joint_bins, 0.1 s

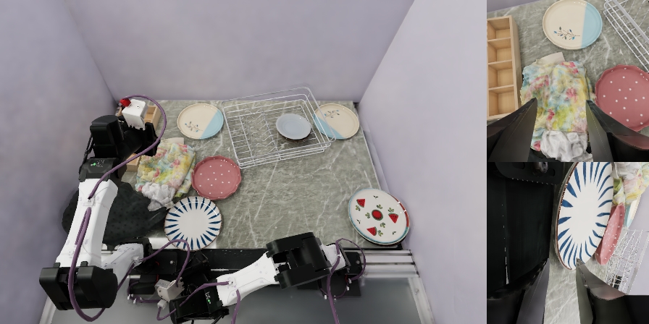R joints 107 123 77 -19 54 -19, 10 136 54, 70 48 -53, 54 13 83, 31. L joints 2 59 59 -27 16 8, 326 281 280, 87 -23 -43, -26 -97 0, 54. Camera -174 3 955, 52 -2 -85, -1 -100 2

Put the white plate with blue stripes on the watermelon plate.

127 128 127 130 128 127 93 128 128 128 128 128 128 159
